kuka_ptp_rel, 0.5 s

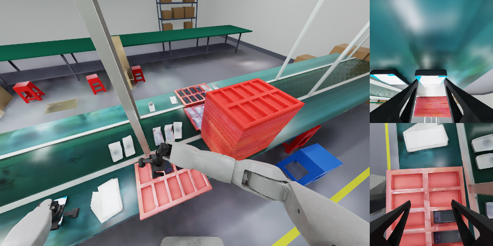R joints -47 -9 81 75 -4 -34 52, 465 248 155, -14 48 -87, 96 29 1, 87. L joints -27 43 16 -76 -65 5 64, 237 754 32, -12 42 -90, -96 -28 0, 55. Torso joints -167. Base. Camera 158 59 883, 69 0 -72, 0 -100 0

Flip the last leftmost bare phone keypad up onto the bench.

R: GRIP(86.3)
L: PTP_REL {A1 0.61, A2 -0.25, A3 -0.63, A4 1.16, A5 -0.32, A6 0.18, A7 -0.37}
L: GRIP(79.6)
